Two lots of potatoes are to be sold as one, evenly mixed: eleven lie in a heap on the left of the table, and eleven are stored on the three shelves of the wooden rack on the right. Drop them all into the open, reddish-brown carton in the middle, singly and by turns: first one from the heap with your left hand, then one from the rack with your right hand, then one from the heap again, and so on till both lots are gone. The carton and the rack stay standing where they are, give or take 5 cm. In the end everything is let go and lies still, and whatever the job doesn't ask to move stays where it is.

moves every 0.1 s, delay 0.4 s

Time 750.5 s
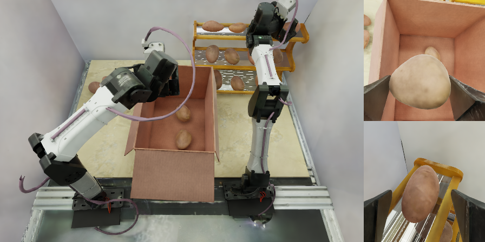C561 R616635440591499541541499409088 L486641357506563577600491499082

R500502507 L501583469480501509490
R499502506 L497574472482501509490
R499502506 L496555477486501507514
R499502506 L495541481489502507508
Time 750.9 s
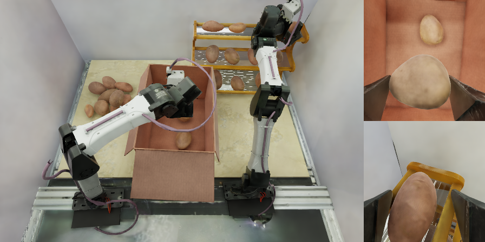C561 R620636441592498540540501408088 L492668348499578563600501499082

R499502505 L494527484492502507507
R499503504 L492521485492502508500
R500503503499499500460 L485513483491504512500
R500503502499500500460 L481505483490506515500
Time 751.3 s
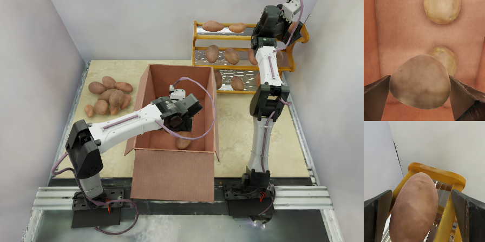C561 R620636441591498541541501409088 L491684343496585553600506499087

R500503501499500500460 L481483488491509516500
R500504499498500500460 L484462494493511516500
R500505498498500501460 L487440503495514512500
R500506498497500501460 L484434507496515512500
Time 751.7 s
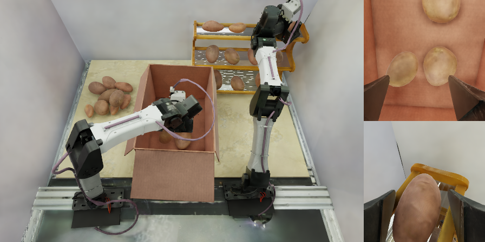C561 R620636443591496542542502409054 L490685343495585553600506499087

R500494496499500500490 L477437511495517510500
R499481494502499500490 L473441514494518508500
R492463481502498501490 L458456517491518505500
R485445469502496501490 L448466519490518503500
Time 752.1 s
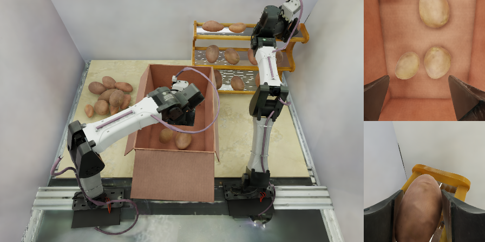C561 R620636443591496542542502409054 L493664347502582557599505490087

R465438456499494503490 L431488520486516503500
R448430445499493504490 L423497521484515501500
R428431443502490505490 L419511521483513500500
R416440445502489505490 L419514520484511498500
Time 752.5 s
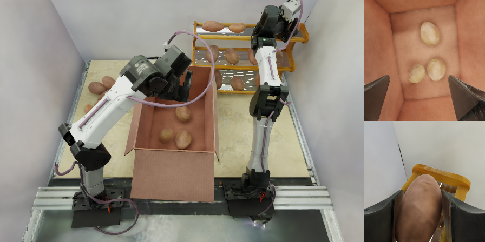C561 R620636442590497543543501410054 L486641356512578562598499482087

R414458446500489505490 L425527520484510499500
R420473448498491505490 L432540520482509501500
R425486449496491504490 L445561521478509504500
R428489449496492503490 L454581524474509506500
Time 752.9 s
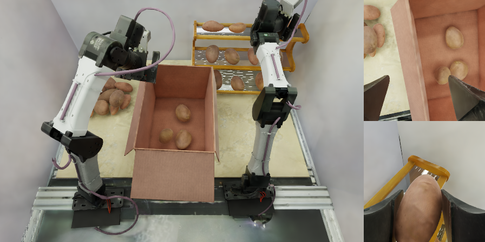C561 R603624429585506553553493416054 L455638371514582555598496481087

R429489448497491503490 L465592523472509506500
R430485447499491503490 L469592519473508506500
R432485447500491503490 L477581512477507504500
R434485447501491502490 L482570508480506503500
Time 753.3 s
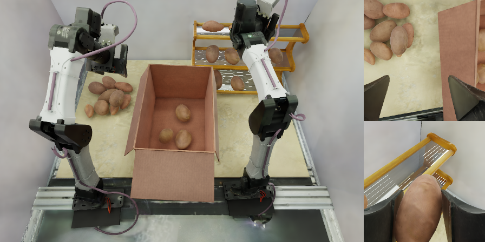C561 R576624418575515564566487426054 L431648382511588547599497484087

R436488451502491502490 L491551503485505502500
R437490454502490502490 L496539499488505502500
R446493462502492502490 L500524495491504501500
R454494469503494501490 L501515493493504500500
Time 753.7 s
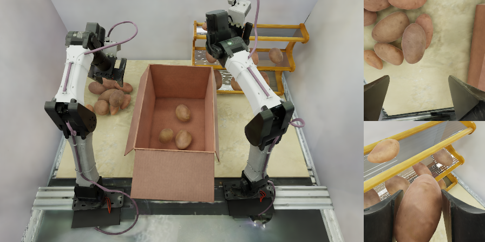C561 R553626408565521573576484437054 L422670388507596528598499482087

R472492479504498501490 L501513491492503500500
R485490487505501501490 L502513489491503500500
R496486493506503501490 L502513488491503499500
R502482495507504502490 L502514488491503499500
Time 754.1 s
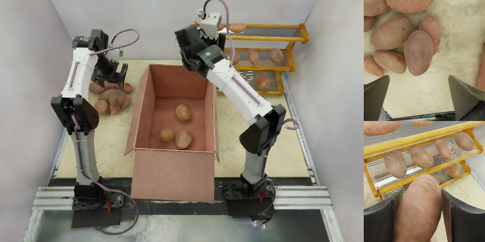C561 R527630396550526583587480454054 L420679391505597524598499480087

R504478495508504502490 L501514487491502499500
R504477495508504502490 L502510488492502499500
R504477495508504502490 L502506490494501499500
R504477495508504502490 L502502493496501499500
